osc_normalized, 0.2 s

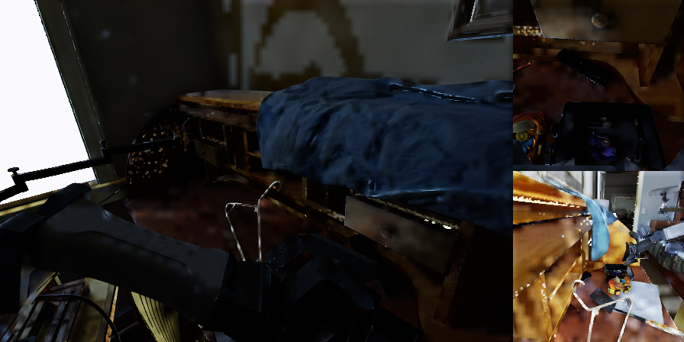R 581 -156 107, 80 36 -48, 41 -91 -1, 57. Camera 368 -390 517, 29 87 -38, 94 -34 -7

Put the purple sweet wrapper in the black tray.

[0.000, 0.001, -0.004, 0.000, 0.000, 0.000, -0.59]
